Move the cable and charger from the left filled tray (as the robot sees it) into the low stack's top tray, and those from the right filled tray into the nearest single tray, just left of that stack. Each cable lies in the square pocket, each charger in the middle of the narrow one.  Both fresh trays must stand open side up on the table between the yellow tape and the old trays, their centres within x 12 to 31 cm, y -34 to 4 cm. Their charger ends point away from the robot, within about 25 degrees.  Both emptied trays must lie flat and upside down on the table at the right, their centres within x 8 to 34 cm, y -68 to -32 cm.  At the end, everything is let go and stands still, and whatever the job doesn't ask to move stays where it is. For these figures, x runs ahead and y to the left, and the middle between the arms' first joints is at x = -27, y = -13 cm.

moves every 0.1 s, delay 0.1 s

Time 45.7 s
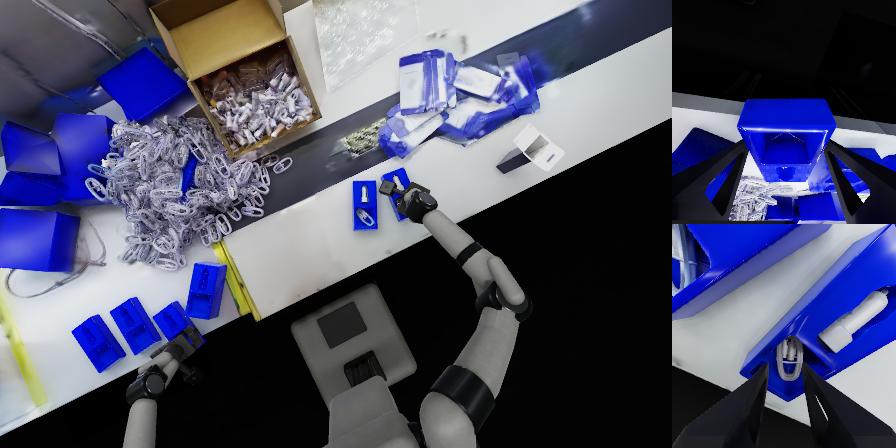C584 R558765293499600498543502590040e585670227 L381766187485597520420500440089e416657126

R500508503
R500507503
R500505502
R499503503
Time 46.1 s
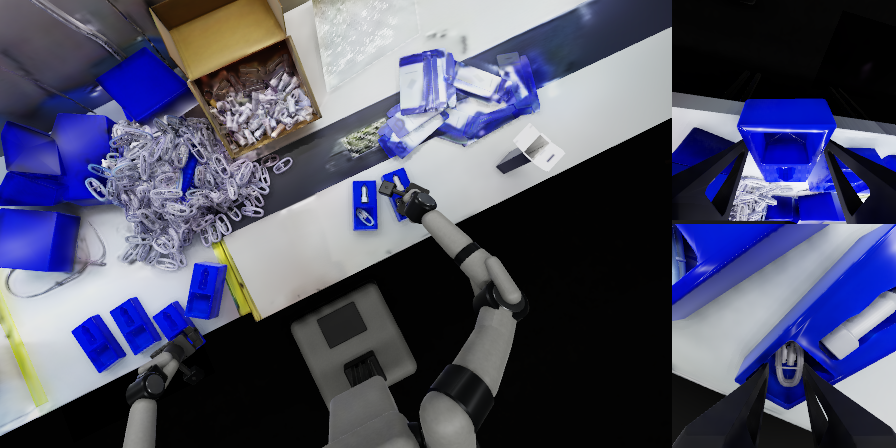C584 R558767293499600498543502590040e585671227 L381766187485597520420500440089e416657126

R499502503
R500502503
R500501502
R500501503
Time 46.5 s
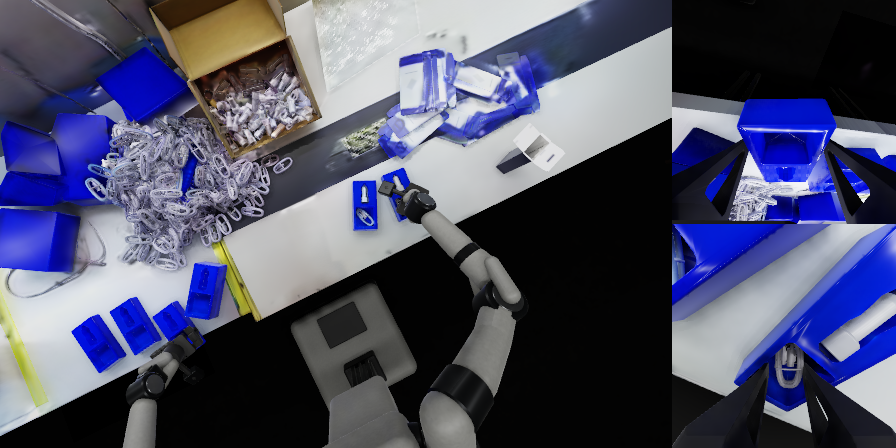C584 R558767293499600499543501590040e584671227 L381766187485597520420500440089e416657126

hold
hold
hold
hold
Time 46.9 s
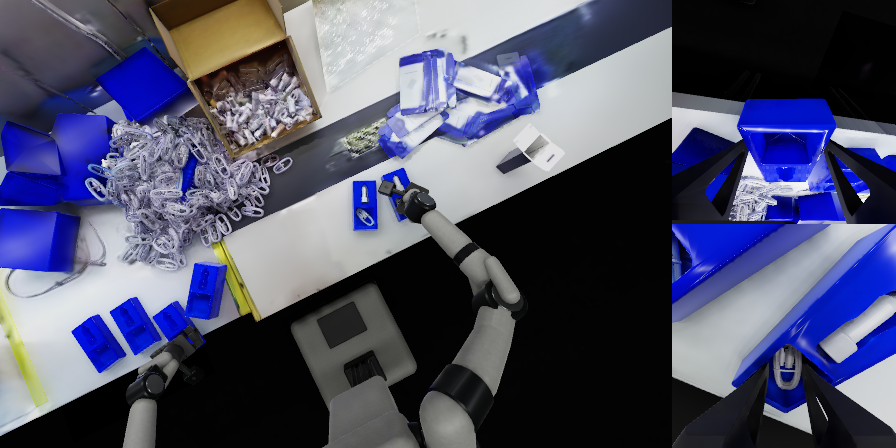C584 R558767294499600499543501590040e584671227 L381766187485597520420500440089e416657126

hold
R500500500500500500495 L500500500500500500495
R500500500500500500495 L500500500500500500495
R500500500500500500492 L500500500500500500492
R500500500500500500492 L500500500500500500492
R500500500500500500492 L500500500500500500492
